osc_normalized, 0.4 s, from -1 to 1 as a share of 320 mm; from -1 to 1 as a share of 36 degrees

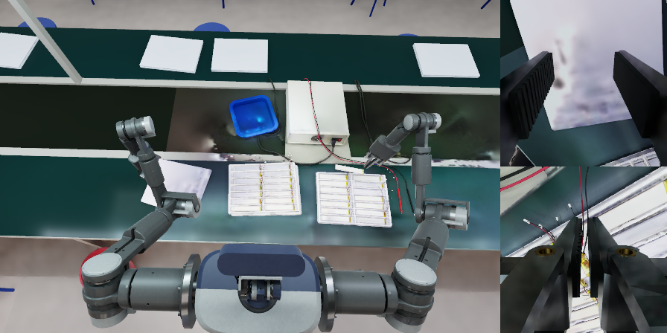R 532 -498 116, -2 7 -100, -55 -83 -5, 4. L 452 422 173, 1 0 -100, 91 -42 1, 44. Camera -19 22 1275, 42 0 -91, 2 -100 1

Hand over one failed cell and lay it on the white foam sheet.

[0.013, 0.411, 0.016, 0.066, 0.046, -0.117, 1.00, 0.000, 0.000, 0.000, 0.000, 0.000, 0.000, -0.23]
